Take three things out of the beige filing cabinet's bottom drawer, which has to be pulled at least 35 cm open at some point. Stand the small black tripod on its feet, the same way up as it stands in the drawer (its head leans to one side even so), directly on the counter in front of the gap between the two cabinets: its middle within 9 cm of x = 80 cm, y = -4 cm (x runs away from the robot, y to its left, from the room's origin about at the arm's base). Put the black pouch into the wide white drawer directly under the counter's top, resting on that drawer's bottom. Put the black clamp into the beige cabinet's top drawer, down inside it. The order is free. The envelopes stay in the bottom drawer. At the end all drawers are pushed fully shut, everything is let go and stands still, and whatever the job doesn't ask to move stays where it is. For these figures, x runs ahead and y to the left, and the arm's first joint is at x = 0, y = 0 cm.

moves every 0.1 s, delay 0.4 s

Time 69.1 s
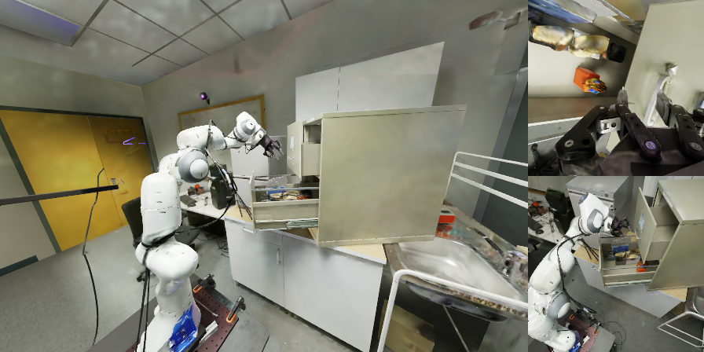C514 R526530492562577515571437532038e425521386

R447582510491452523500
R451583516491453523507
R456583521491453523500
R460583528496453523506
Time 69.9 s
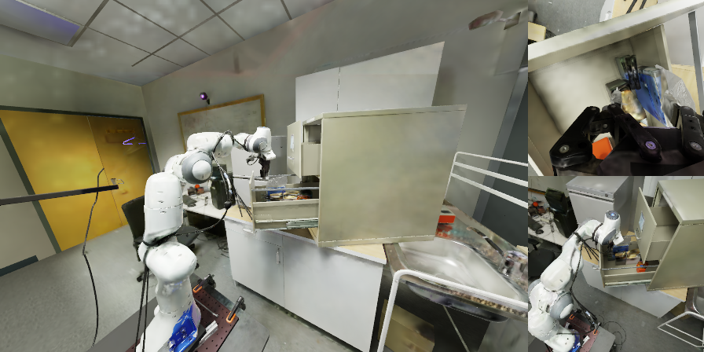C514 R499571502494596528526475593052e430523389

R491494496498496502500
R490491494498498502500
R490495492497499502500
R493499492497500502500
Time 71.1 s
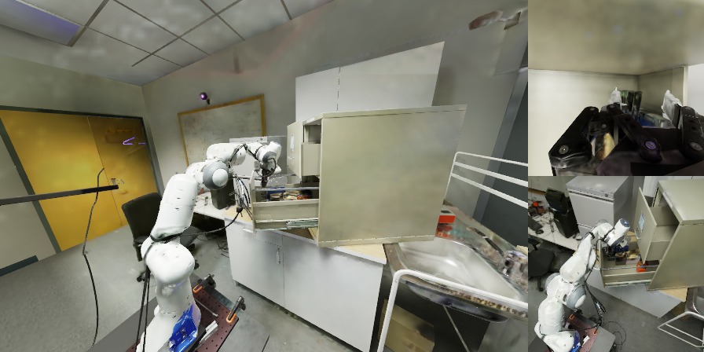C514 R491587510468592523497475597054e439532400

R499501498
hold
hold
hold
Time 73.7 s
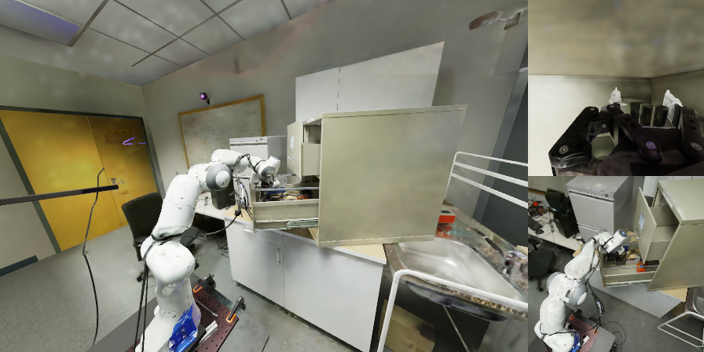C514 R488611513466591521499477597054e440534403

R501500501503499502467
R501499501503499502469
R501499501503499502469
R501499501503499502469
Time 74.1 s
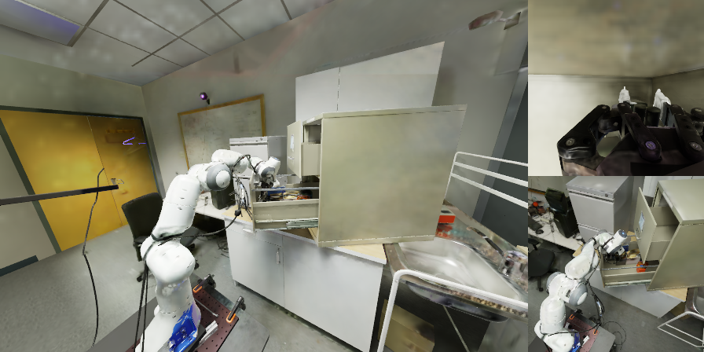C514 R488612513466591521499477597032e440535403

R501499501503499502490
hold
hold
hold
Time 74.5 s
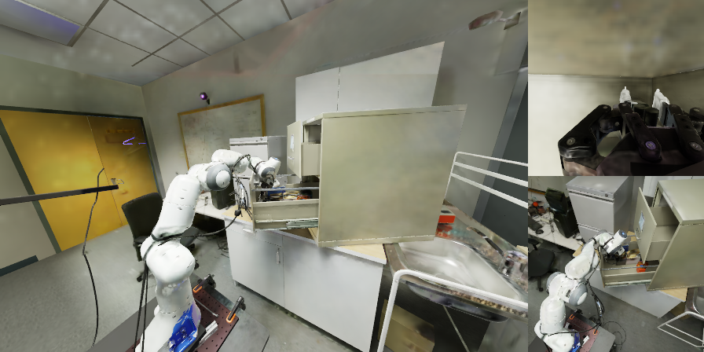C514 R488612513465591522499476597031e440535403

hold
hold
hold
hold
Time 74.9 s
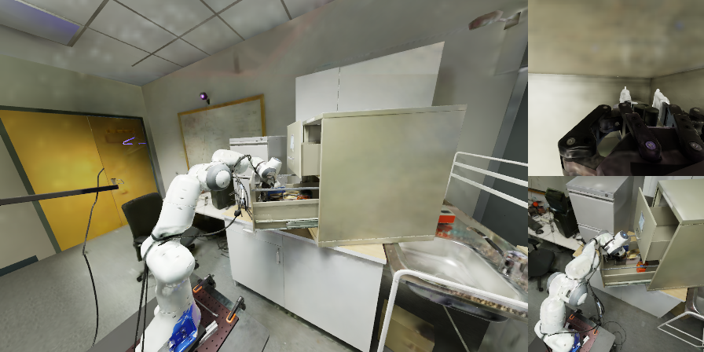C514 R488612513464590524499474597031e440534403

R500489501
R500479500
R499468500
R499459499
R498452496
R498449493
R496445489
R495442486497502501490
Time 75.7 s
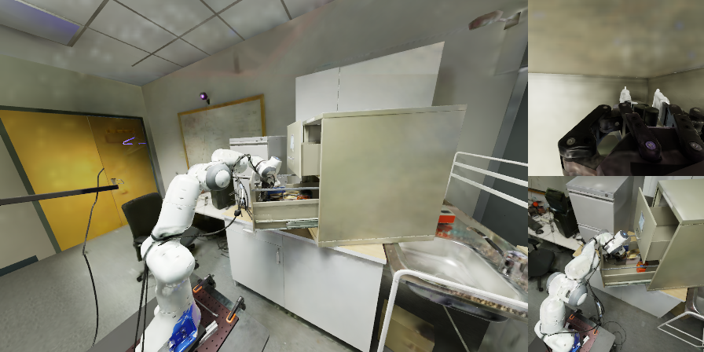C514 R488609514464590524498473596031e440534403

R493437481497502500490
R492433477498501500490
R497429465504497498490
R503427454510494496490
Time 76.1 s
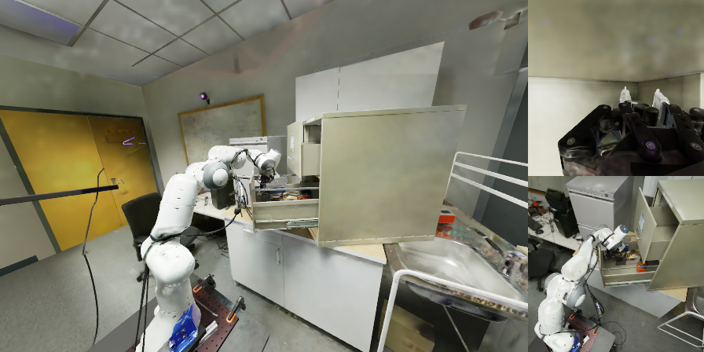C514 R487596513464590525497472596031e439532400

R512430441515490494490
R516435430518488493490
R519444423520487492490
R520450421521487492490
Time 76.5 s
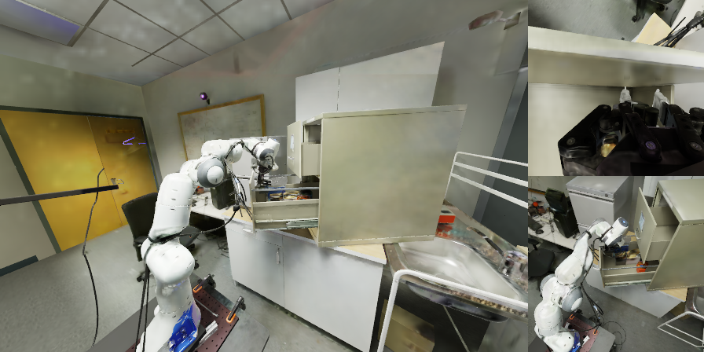C514 R485578507464589527495469595031e436528395

R519455421522488490490
R519457422522488489490
R519459422523489487490
R519459423525490485490
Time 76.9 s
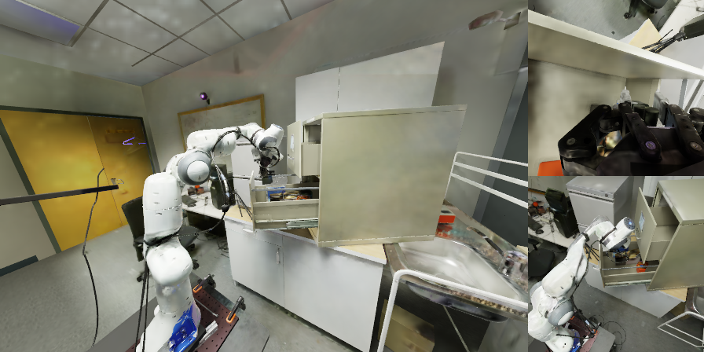C514 R493558489468586540482453586031e430521381

R521461424527491482490
R523462425528492479490
R529462428529494474490
R534462432529496471490
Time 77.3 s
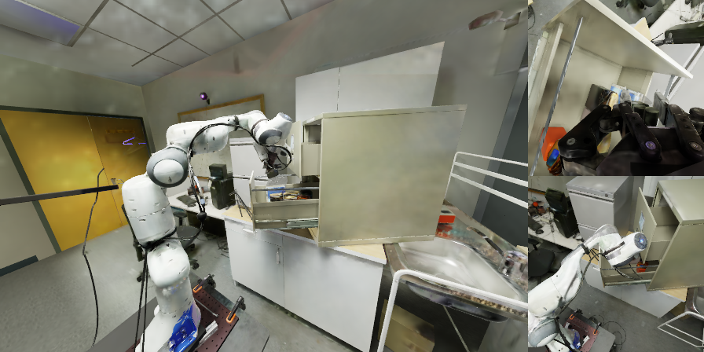C514 R502545467473578556466437570031e422517366

R539460437528497467490
R544458441527499465490
R550454449525500462490
R555450456523502460490
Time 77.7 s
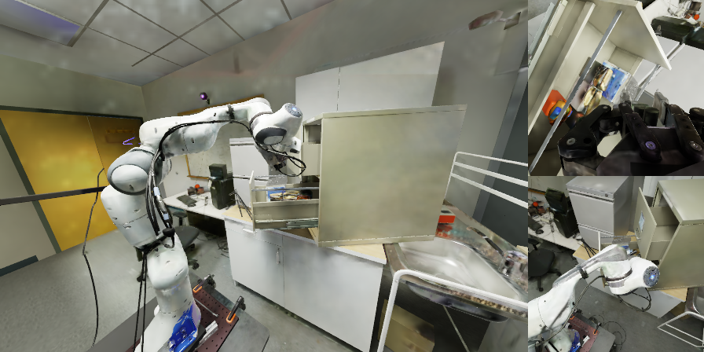C514 R512534443484564575447430548031e414516355

R561446472520503459490
R566442486518504458490
R567442511514505460490
R569443530511506462490
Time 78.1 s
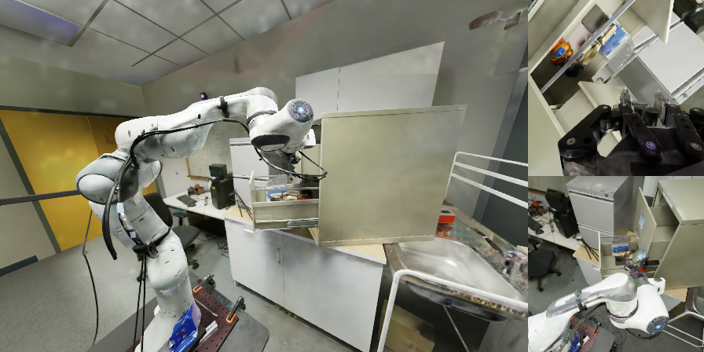C514 R526522424502542591424442529031e409516347

R560453547507506468490
R551461557504506473490
R537472557501506479490
R526477555501505483490
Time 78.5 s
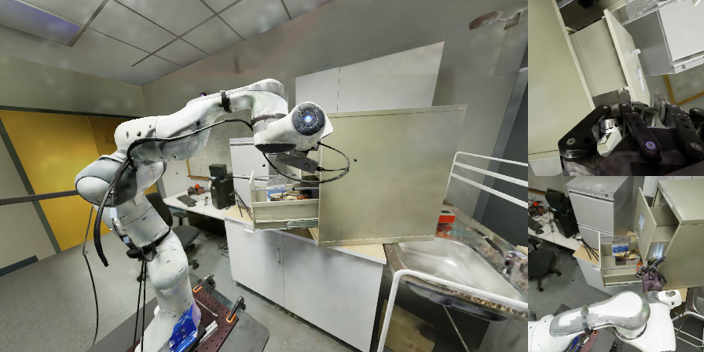C514 R543507416521517596408470525031e412516347

R516481549500503488490
R511483544500502491490
R508485541499501494490
R507486540499500495490
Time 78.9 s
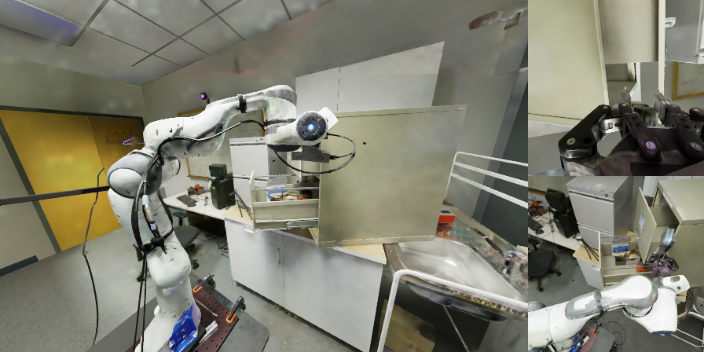C514 R557498430530504595405491531031e420516354

R507487541499500496490
R507488542499500497490
R506488534499500497490
R505488525499499497490
